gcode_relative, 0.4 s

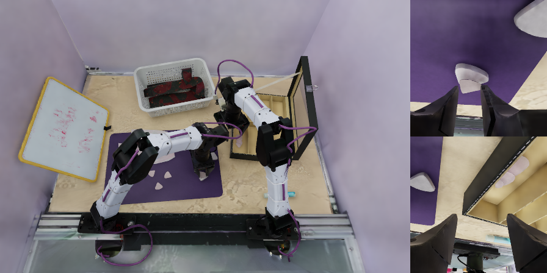R 359 -160 92, -2 -1 -100, 44 -90 0, 62. L 209 -40 33, -1 0 -100, 26 -97 0, 26. Camera -158 -18 990, 49 -2 -87, 3 -100 4

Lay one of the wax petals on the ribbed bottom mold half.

T1 G91 G1 X0.0 Y0.0 Z0.0 A0.0 B0.0 C0.0 S61.7
T2 G91 G1 X0.3 Y0.3 Z0.2 A0.1 B0.0 C0.1 S19.5
